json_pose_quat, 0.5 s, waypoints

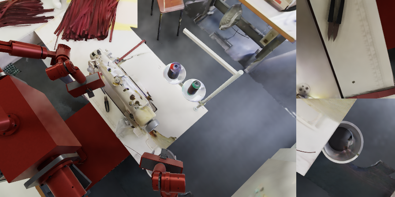R 327 -408 239, 26 6 -96, 59 -80 11, 94. L 248 65 163, -2 -15 -99, -96 29 -2, 94. Camera 293 -331 1153, 16 19 -97, 77 -64 0
{"right": {"position": [0.327, -0.408, 0.239], "rotation": [0.013, 0.939, 0.317, 0.136], "gripper": 0.094}, "left": {"position": [0.248, 0.065, 0.163], "rotation": [0.053, 0.595, -0.800, 0.052], "gripper": 0.094}}

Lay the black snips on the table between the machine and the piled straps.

{"right": {"rotation": [0.012, 0.939, 0.317, 0.135]}, "left": {"position": [0.235, 0.042, 0.085], "rotation": [0.060, 0.522, -0.849, 0.060]}}
